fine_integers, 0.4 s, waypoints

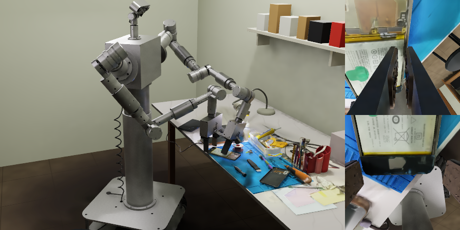R 436 -45 26, 0 -1 -100, -29 -96 1, 78. L 516 -87 31, -33 -22 -92, -20 -93 29, 6. Base. Camera 781 -1786 839, -28 90 -34, 95 30 0
43627,-4464,2630,31001,-4591,-17,7800,51644,-8703,3054,28200,-3582,-4388,641,0,0,0

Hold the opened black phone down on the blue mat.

43818,-4333,2282,30987,-4609,-4,7800,51669,-8740,2633,28194,-3591,-4382,489,-1,0,0
